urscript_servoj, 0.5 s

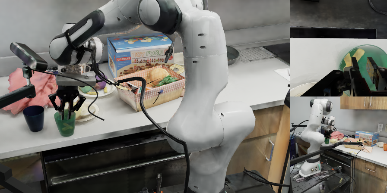R joints 10 18 24 -117 10 128 22, 446 366 270, -22 19 -96, -8 97 22, 20. Camera -766 389 1016, 84 -23 -49, -26 -97 0
servoj([0.1802, 0.3138, 0.4205, -2.0340, 0.1802, 2.2364, 0.3764])
rq_move(199)

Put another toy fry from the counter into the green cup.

servoj([0.1371, 0.0978, 0.3883, -2.1473, 0.2120, 2.1769, 0.3620])
rq_move(197)
